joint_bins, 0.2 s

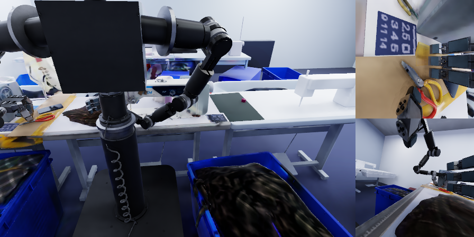R joints 113 -97 -118 -22 -2 -48 83, 227 174 126, -73 69 -2, -61 -63 48, 114, tips -110 -43 143, -160 -172 130, -135 -194 129, -107 -211 121. L joints -102 -23 30 81 64 -112 17, 333 621 28, 6 -6 -100, 80 60 2, 48, tips -112 63 133, -112 117 132, -88 135 131, -66 157 125. Camera -812 -185 621, 87 -10 -49, -11 -99 0

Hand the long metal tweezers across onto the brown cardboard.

128 128 128 128 128 128 128 254 128 128 128 128 128 128 128 128 128 128 128 128 118 142 135 150 136 127 137 105 128 128 128 128 128 128 128 128 128 128 128 128
